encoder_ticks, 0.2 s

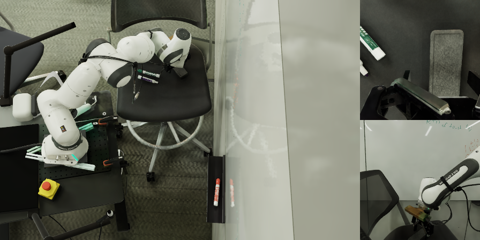R joints 22 43 12 -97 -1 139 94, 554 381 10, -9 12 -99, 89 45 -2, 85. Camera 395 -891 1982, 6 44 -90, 99 -14 0
2296,2535,2180,943,2039,3627,3114,85

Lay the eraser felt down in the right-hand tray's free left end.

2312,2567,2168,966,2029,3655,3128,85
